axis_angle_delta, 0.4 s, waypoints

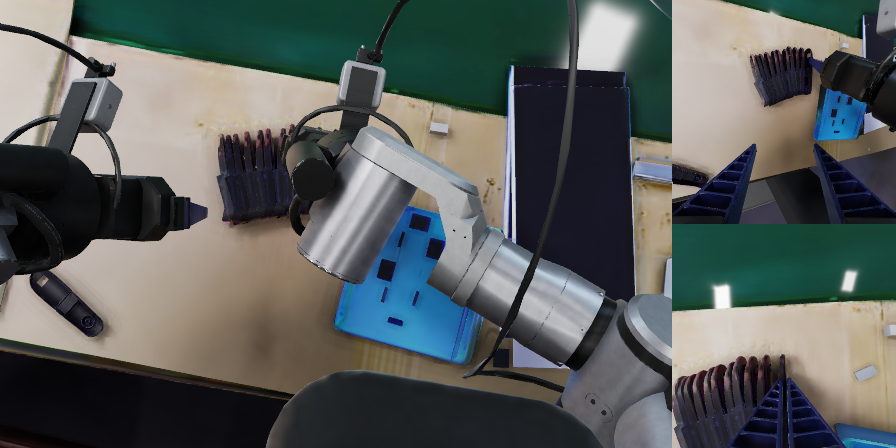R 424 71 32, 45 16 -88, 1 -98 -18, 7. L 302 206 178, 30 -40 -87, 1 -91 42, 60. Camera 125 22 1117, 20 3 -98, 16 -99 0

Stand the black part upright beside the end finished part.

right position: -0.1 0.2 0.0; rotation: 0.41 0.10 0.91 0.3; gripper: 2.2
left position: 0.0 0.0 0.0; rotation: 0.99 -0.10 -0.10 0.1; gripper: 6.0
